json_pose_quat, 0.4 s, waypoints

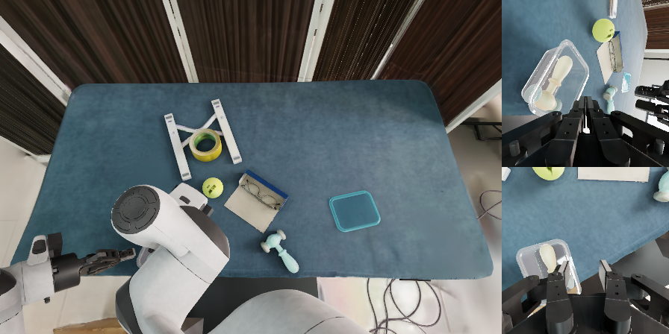R 309 139 182, 3 1 -100, -52 -85 -2, 36. L 269 297 145, 35 -75 -57, 25 -51 82, 2. Camera 208 -24 870, 39 1 -92, 2 -100 0
{"right": {"position": [0.309, 0.139, 0.182], "rotation": [0.009, -0.962, 0.272, -0.014], "gripper": 0.036}, "left": {"position": [0.269, 0.297, 0.145], "rotation": [0.455, 0.863, 0.196, 0.099], "gripper": 0.002}}

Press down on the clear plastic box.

{"right": {"position": [0.306, 0.238, 0.157], "rotation": [0.000, -0.990, 0.141, 0.000], "gripper": 0.039}, "left": {"position": [0.235, 0.331, 0.108], "rotation": [0.468, 0.840, 0.239, 0.133], "gripper": 0.000}}
